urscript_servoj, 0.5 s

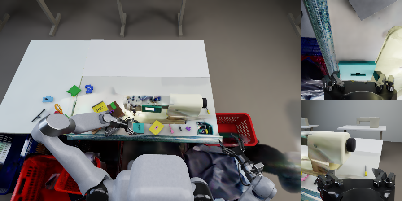R joints -107 68 100 117 37 -24 -66, 294 -447 188, 89 36 -29, 37 -93 -1, 88. L joints 121 50 -45 -105 106 20 -26, 391 96 9, 3 -71 -71, 100 5 0, 78. Camera 59 -20 1171, 43 3 -90, 2 -100 -2
servoj([-1.8714, 1.1913, 1.7425, 2.0485, 0.6525, -0.4175, -1.1589]) # right
rq_move(0) # right
servoj([2.1174, 0.8738, -0.7837, -1.8336, 1.8480, 0.3477, -0.4472]) # left
rq_move(29) # left

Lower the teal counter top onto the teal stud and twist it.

servoj([2.1141, 0.8715, -0.7830, -1.8341, 1.8477, 0.3467, -0.4528]) # left
rq_move(147) # left
